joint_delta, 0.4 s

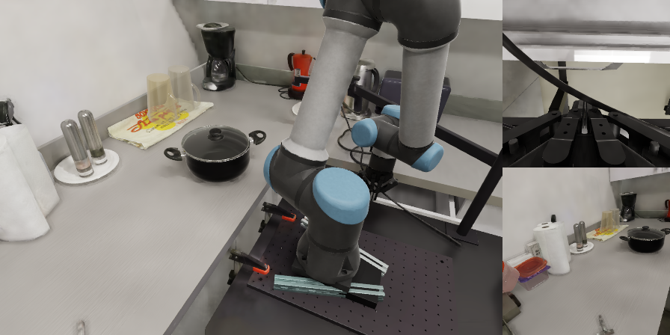R joints -300 -72 140 -150 -95 -29, 359 -74 5, -15 -1 -99, 0 -100 1, 1. Camera -521 -38 675, 74 35 -58, 43 -91 0

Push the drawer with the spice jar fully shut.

R500565504435500500499
